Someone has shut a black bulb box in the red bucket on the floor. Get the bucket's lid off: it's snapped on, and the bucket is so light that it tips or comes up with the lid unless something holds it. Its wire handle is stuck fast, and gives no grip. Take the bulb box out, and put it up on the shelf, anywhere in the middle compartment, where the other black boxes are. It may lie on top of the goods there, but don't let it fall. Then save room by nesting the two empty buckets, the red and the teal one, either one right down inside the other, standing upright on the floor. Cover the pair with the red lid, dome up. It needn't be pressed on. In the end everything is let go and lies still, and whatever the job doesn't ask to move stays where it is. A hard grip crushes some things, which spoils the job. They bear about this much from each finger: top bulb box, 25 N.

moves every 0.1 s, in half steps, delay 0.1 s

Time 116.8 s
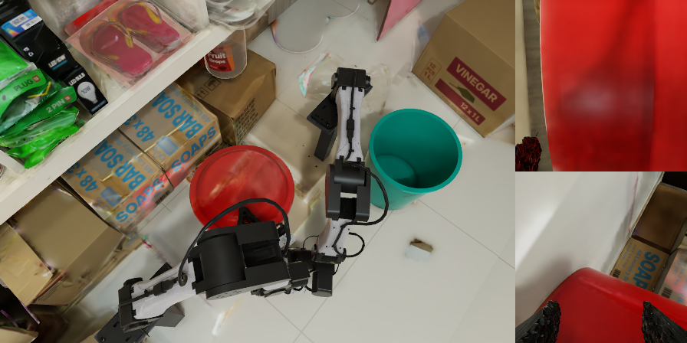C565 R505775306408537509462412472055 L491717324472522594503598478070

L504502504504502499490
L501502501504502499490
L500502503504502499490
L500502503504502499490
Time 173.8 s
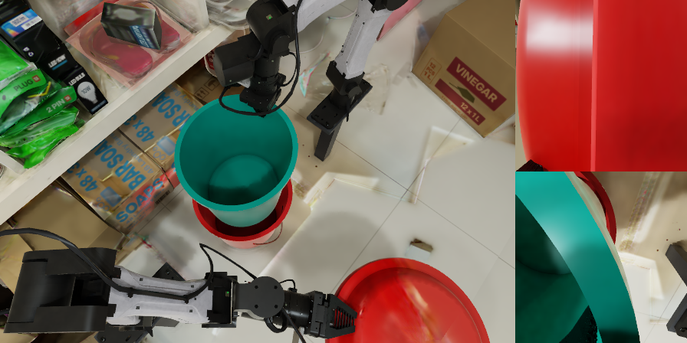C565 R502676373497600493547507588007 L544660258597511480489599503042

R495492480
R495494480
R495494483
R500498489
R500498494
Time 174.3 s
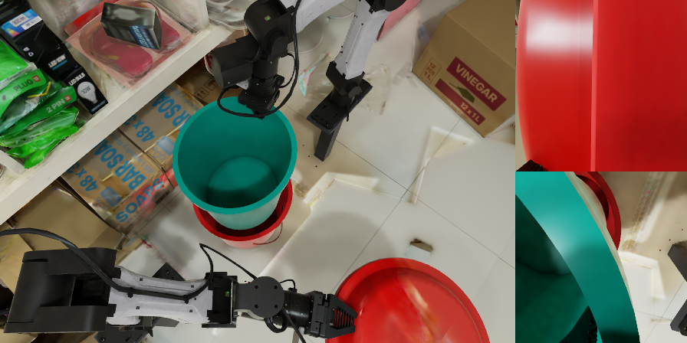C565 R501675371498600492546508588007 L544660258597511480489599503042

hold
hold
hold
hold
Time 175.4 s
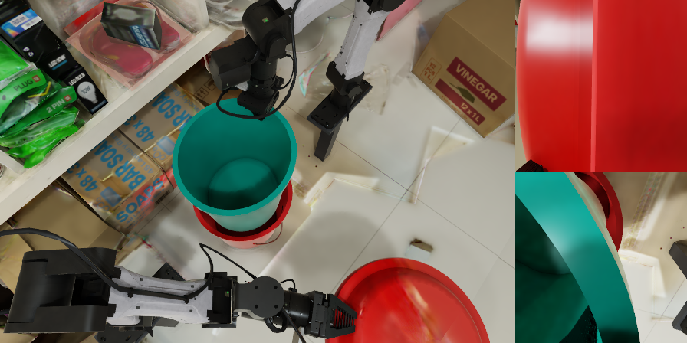C565 R501676370499600492546508588007 L544660258597511480489599503042

R500546500
R499550501
R497552500
R497558500
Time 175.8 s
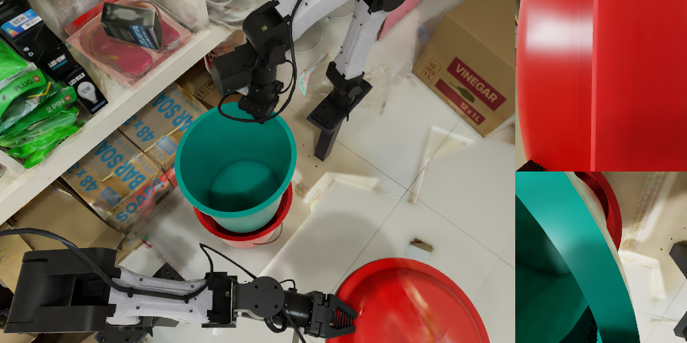C565 R501680370499600492547507588007 L544660258597511480489599503042

R496564498
R496574498
R496580498
R496586498
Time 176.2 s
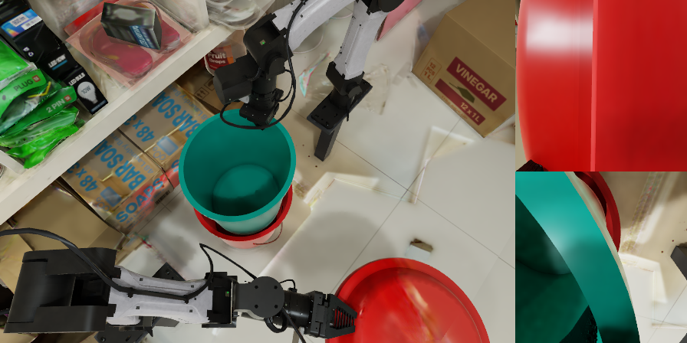C565 R502689371500600493547507588007 L544660258597511480489599503042

R496590498
R494592500
R497594500
R497592500
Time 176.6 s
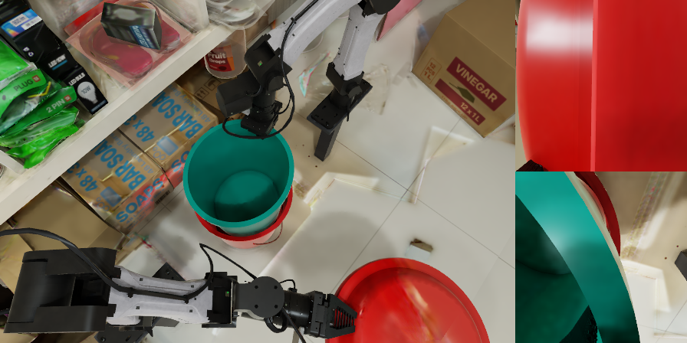C565 R502701371500600493547506588007 L544660258597511480489599503042

R499588501
R501564501
R503556503
R504552502
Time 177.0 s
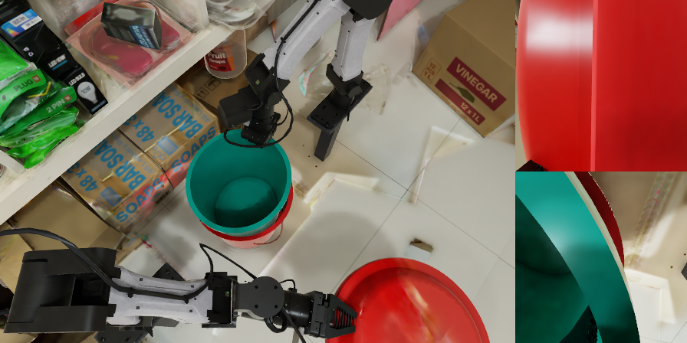C565 R501712371499600493547507588007 L544660258597511480489599503042

R506550503
R506550503
R507546505
R507544507
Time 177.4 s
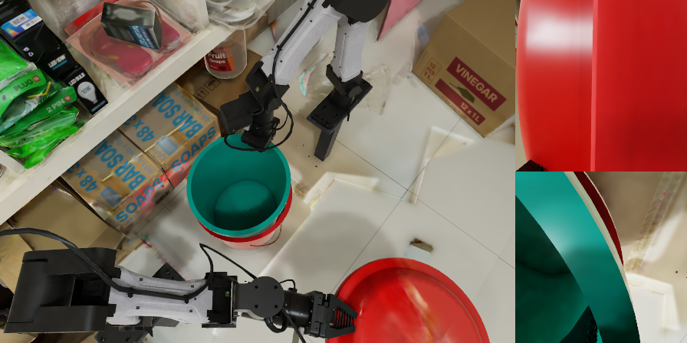C565 R501717370499600491546508588007 L544660258597511480489599503042

R508540509
R509538510
R511536512
R511536512
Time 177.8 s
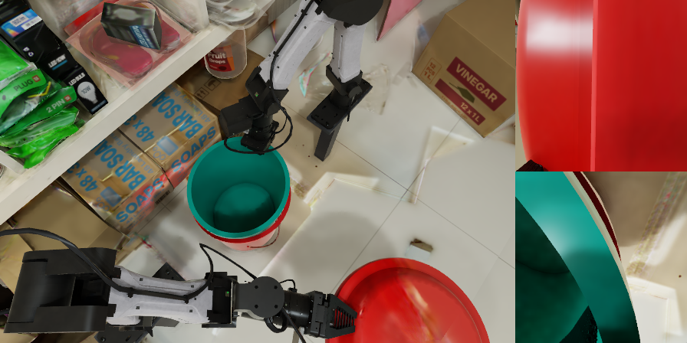C565 R500720370498600491546509588007 L544660258597511480489599503042

R514536512
R514532512
R514526512
R514522512
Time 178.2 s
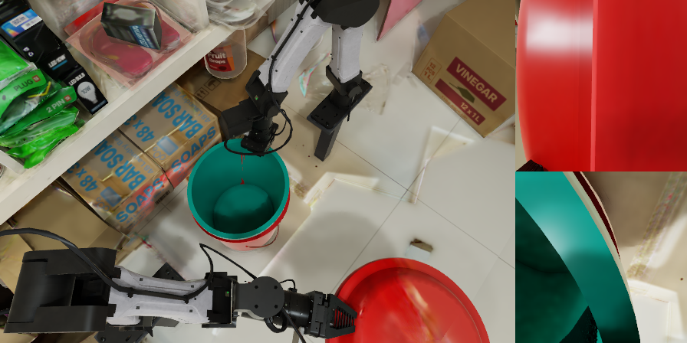C565 R500722370498600491546509588007 L544660258597511480489599503042

R514522512
R514520512
R514520512
R512516510
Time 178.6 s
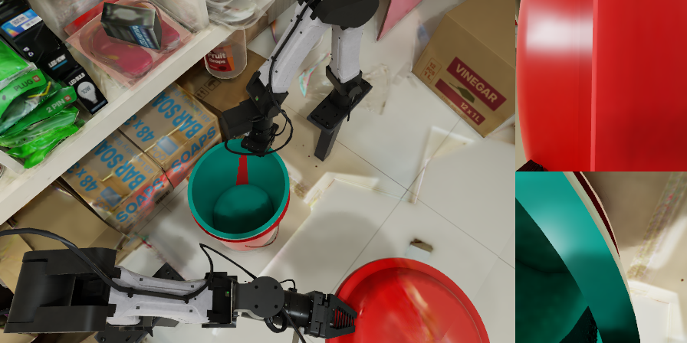C565 R500723370498600491546509588007 L544660258597511480489599503042

R511512509
R510508507
R510506507
R510506507
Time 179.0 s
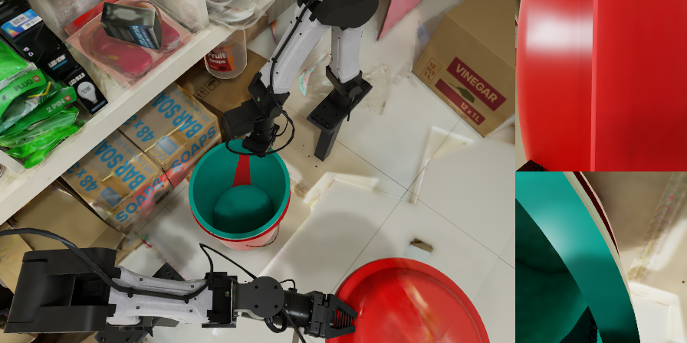C565 R501724370497599491546510588007 L544660258597511480489599503042

R510506507504500496518
R510504507504500496518
R508504509504500496536 L488506522499482501500
R511502515507500496523 L477514543497466503500
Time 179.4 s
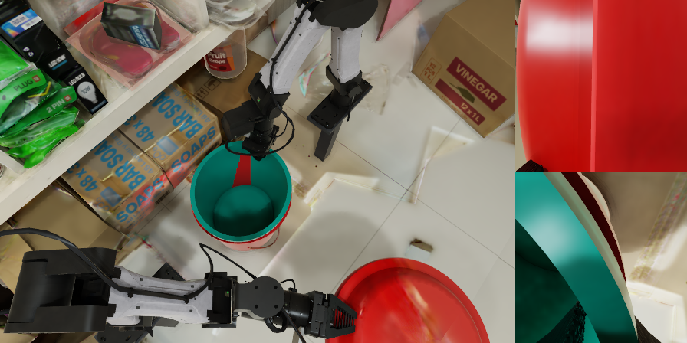C565 R500724369496599488546512588028 L544660258598511481489599503042

R511488515507500496519 L463520564496452501500
R511476515507500496507 L455516569494446500500
R509446513507500496500 L453506573496442496500
R507416510506500497500 L453498579496440493500
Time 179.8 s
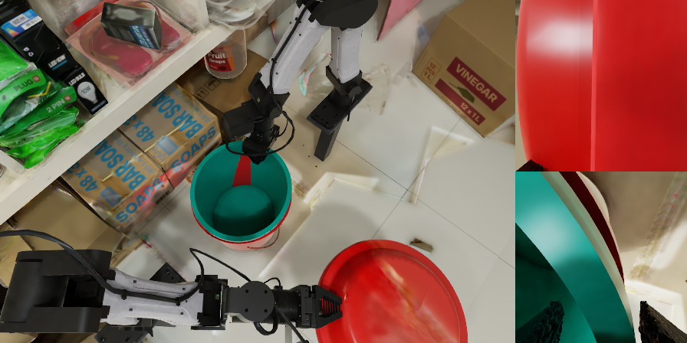C565 R502724370498599489546511588051 L539667266599517501483599501042

R497420506 L465488559495454491500
R493412507 L463490561495454491500
R501412516 L459494562495452491500
R509400530506498497500 L449504569495446494500
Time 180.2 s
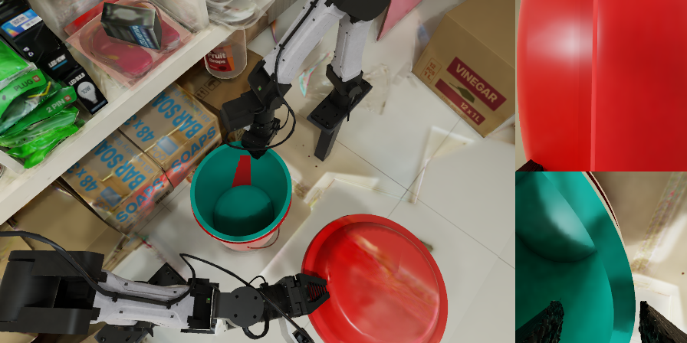C565 R501714369498599489546511588051 L534668275596517524483599498042

R508392544 L442510573493440495500
R519398562506498497500 L440508574493438495500
R531408572507496496500 L436512572493438495500
R542418575507494496500 L432518574493436498500
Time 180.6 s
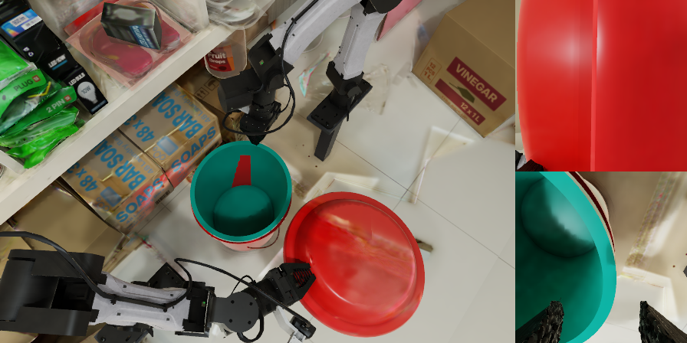C565 R501701374496599488548512587051 L527671284586517548484598492042

R546422577506492497500 L428526572494436500500
R552428577506492497500 L425534569496436504500
R559434576504492496500 L422544566495436507500
R550452554504490496500 L421556565497438511500
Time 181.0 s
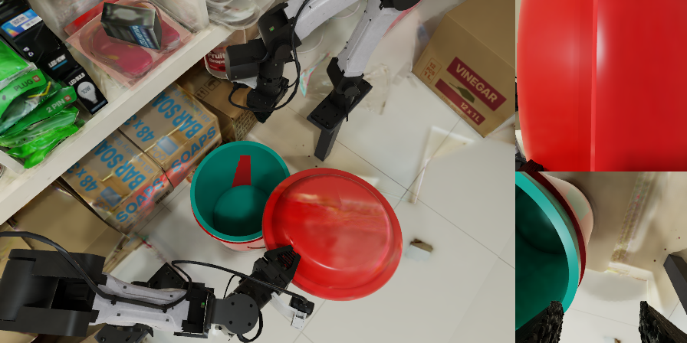C565 R505692385495599489549512586051 L519671293570516570491599486042

R538468533504490496500 L418562565497436514500
R526482514504490496500 L415560564498436513500
R518484511504492496500 L412556567500434511500
R514484509503494497500 L411550571502434509500
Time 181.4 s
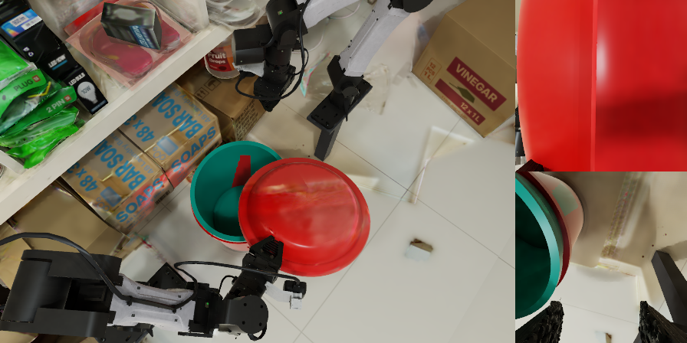C565 R509689390497599490547510587051 L510679301548520585492598481042

R514484509503496497500 L412546570505434509500
R507484507 L429534549505450509500
R500484506 L427532548507452510500
R496488504 L421534551507450510500
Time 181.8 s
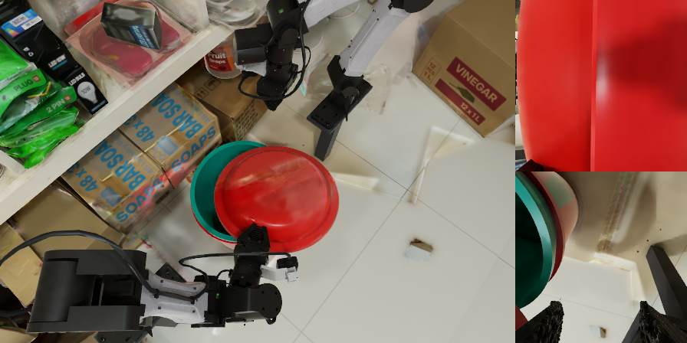C565 R511688390500600491546509588051 L501685310525522594497598478042

R497494503 L427532545507454513500
L423532544506456516500
L426526538506460516500
L426526538506462516500
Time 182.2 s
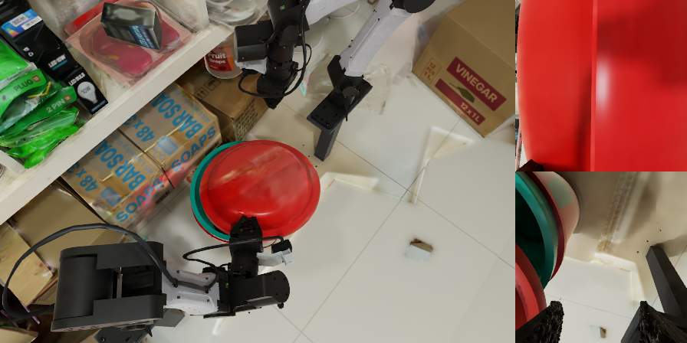C565 R511687390499600490546509589051 L496689315509523597502597477042

L431522531508466517500
L445522518508476517500
L457520510509484519500
L464518503509488519500
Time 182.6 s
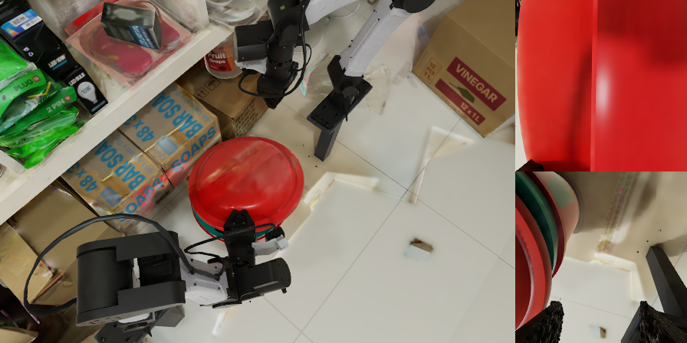C565 R511687390499600490546509589051 L490694320495525597506597476042

L467514503511488517500
L469508504511488515500
L472508504511490515500
L474506505511490512500
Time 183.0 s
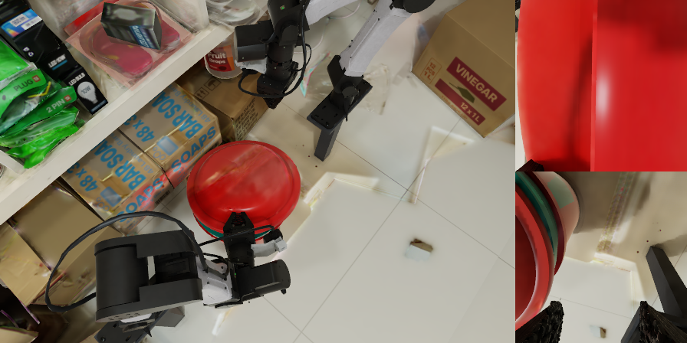C565 R511687391499600490546509589051 L489698320494525597504597475042

L472506504511490512500
L470502503511490515500
L470500503509492516500
L470500503509492516500
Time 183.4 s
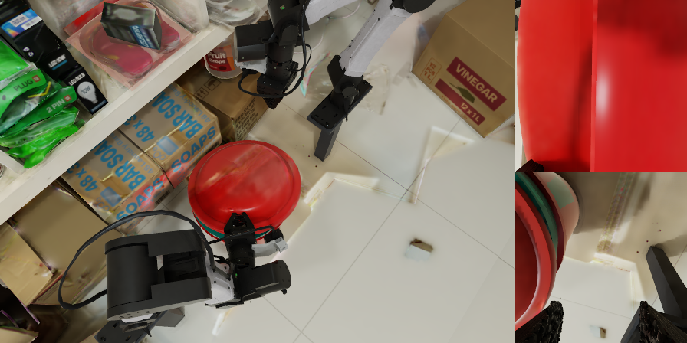C565 R511687391499600491546509589051 L489699321494524597506597476042

L470500503508492517500
L466500501508492520500
L466500501506492521500
L466500501508492520500
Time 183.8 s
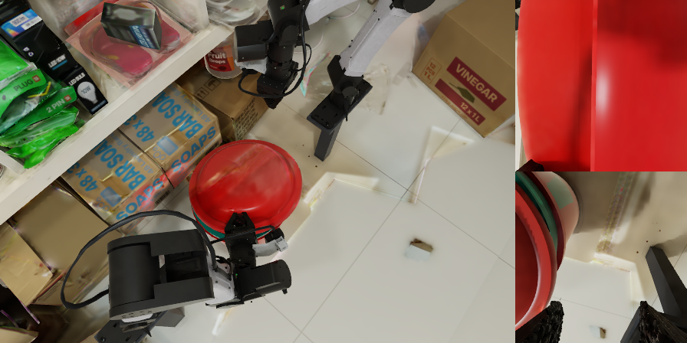C565 R511687391499600491546509589051 L490699321494524597507597477042

L470500500505494517500
L477500499504496513500
L486500499501498510500
L493500498
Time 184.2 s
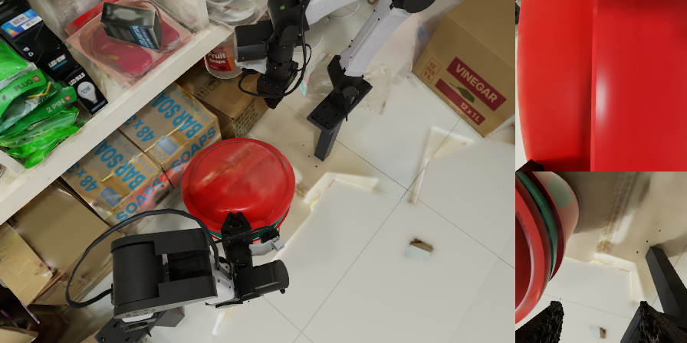C565 R511687391499600491546509589051 L486699321489520597501598480042

hold
hold
hold
L504498502
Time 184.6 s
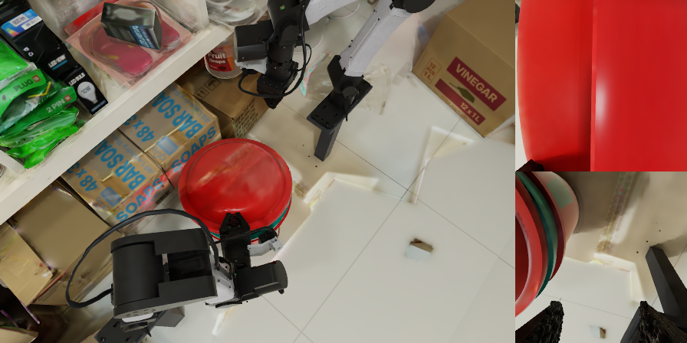C565 R511687391499600491546509589051 L485699321488520597497598480042

L504498502
L506498500
L506498500
L504498502
L504498502
L504498502
L503498500
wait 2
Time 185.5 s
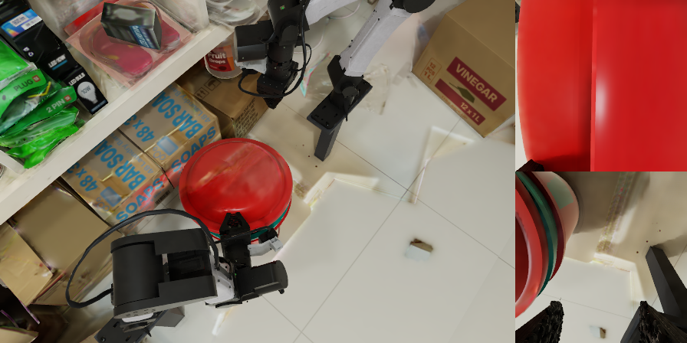C565 R511687391499600491546509589051 L485699321488520597499598480042

hold
L503498503494500497518
L500498506487500498519
L501498507480500496532
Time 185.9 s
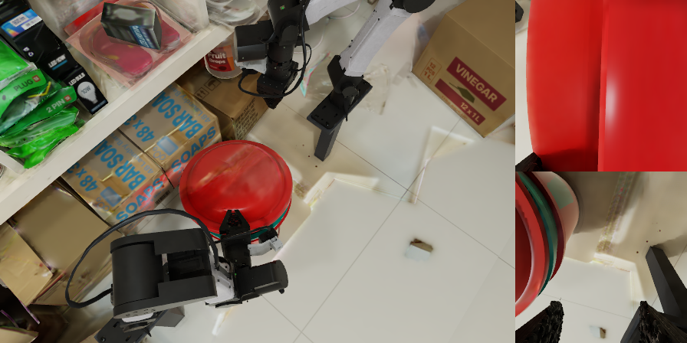C565 R511687391499600491546509589051 L485699321488520597500598480053

L503504506473502497521
L506520503466504499524
L506536500459506500515
L506548495456506500508
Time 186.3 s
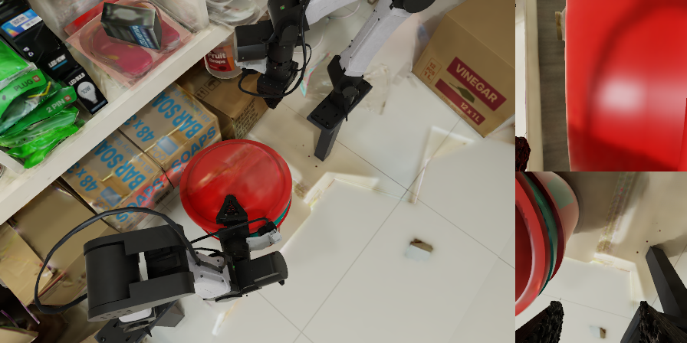C565 R511687391499600491546509589051 L484697323487528595503596472089

L509552489455506498500
L512542475460506498500
L514530465466504499500
L513514455475504499500
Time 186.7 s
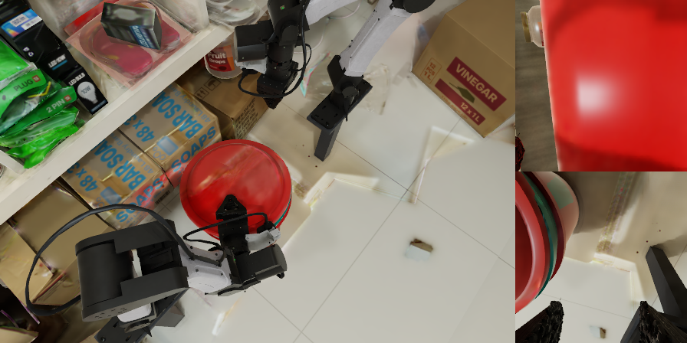C565 R511687391499600491546509589051 L484702323488542590503591458093

L512504448480502499500
L507500442484502501500
L502496443489500502500
L497490440490500504500
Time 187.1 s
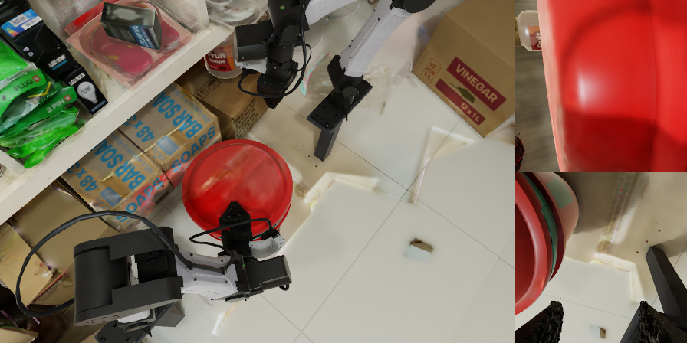C565 R511687391499600491546509589051 L487702317490547588505588454093

L494484437490498504500
L492466432487498507500
L487454427484496506500
L484434420484496509500
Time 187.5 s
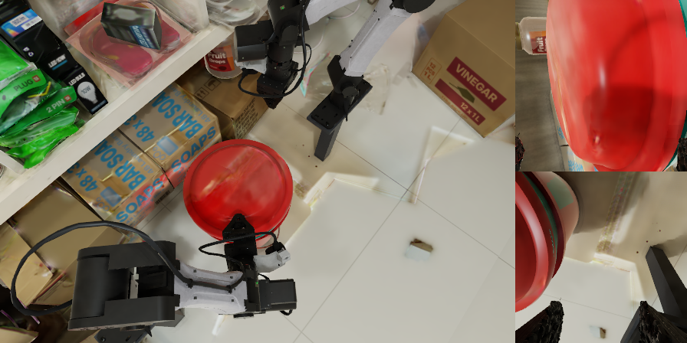C565 R511687391499600491546509589051 L490698309494548587507588452093

L477422416487494512500
L466444439488492516500
L453470467491490519500
L448490488492490521500
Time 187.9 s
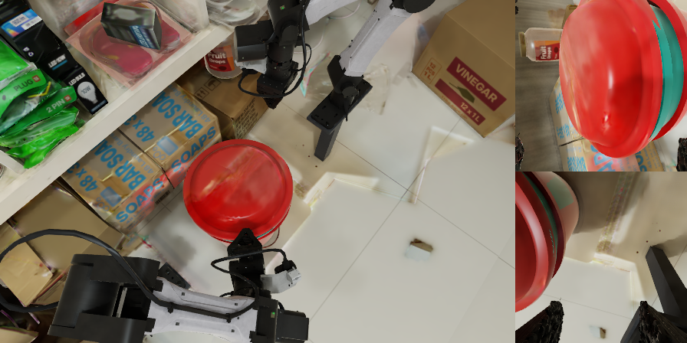C565 R511687391499600491546509589051 L494688298498551586510586449093

L456496491494492520500
L466496490492494515500
L471496492492494515500
L475496493494496514500
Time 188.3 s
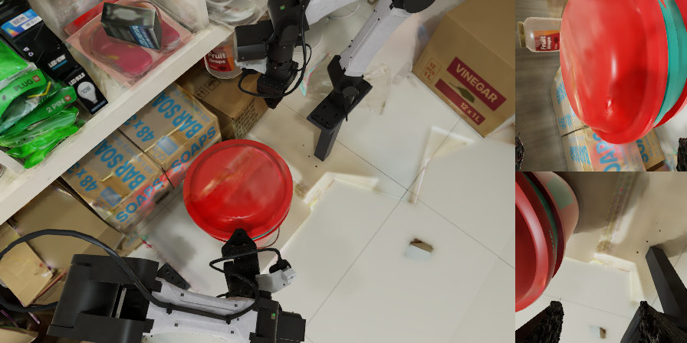C565 R511687391499600491546509589051 L491688298493552585509585449093

L482494495495498513500
L489494497498500510500
L493496498500500506500
hold
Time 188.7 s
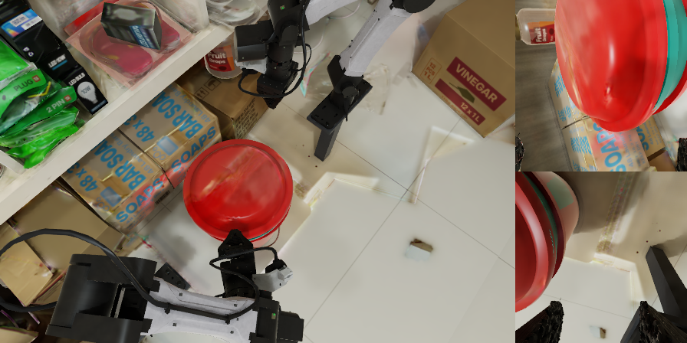C565 R511687391499600491546509589051 L488687297489554584506584447093

hold
hold
hold
hold
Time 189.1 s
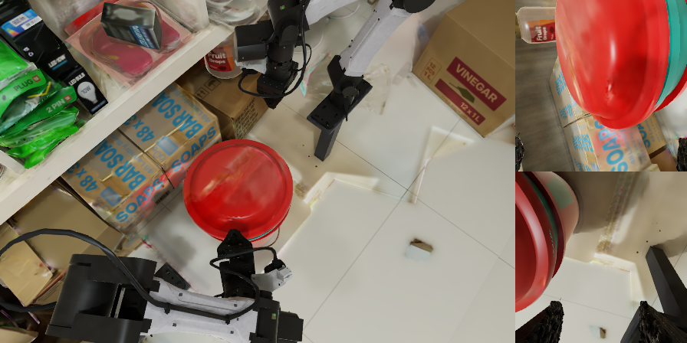C565 R511687391499600491546509589051 L488687297489553584505584447093

hold
hold
hold
hold
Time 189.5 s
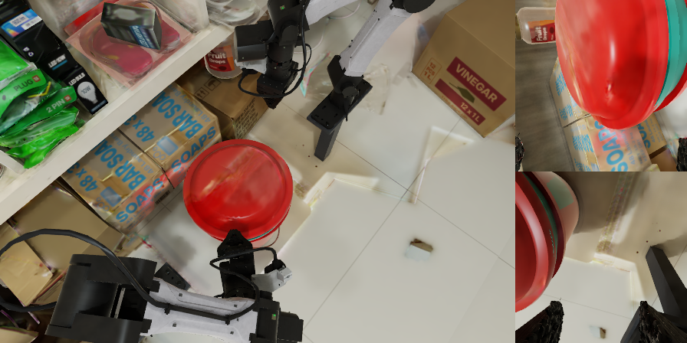C565 R511687391499600491546509589051 L488687297489553584505584447093

hold
hold
hold
hold
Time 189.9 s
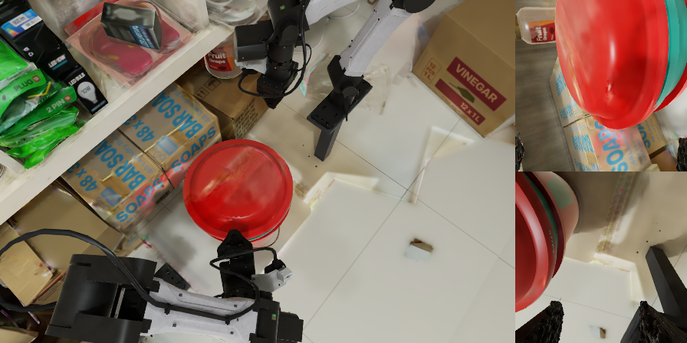C565 R511687391499600491546509589051 L488687297489553584505584447093

hold
hold
hold
hold
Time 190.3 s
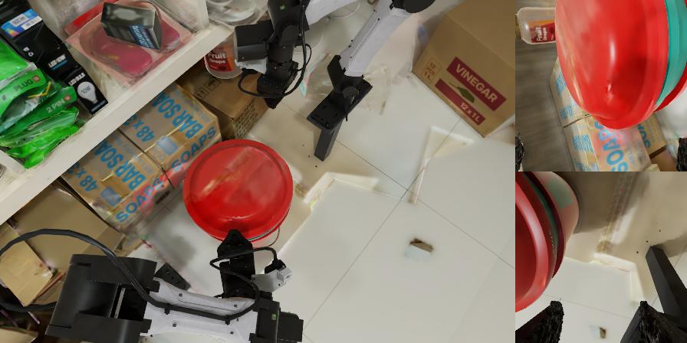C565 R511687391499600491546509589051 L488687297489553584505584447093

done
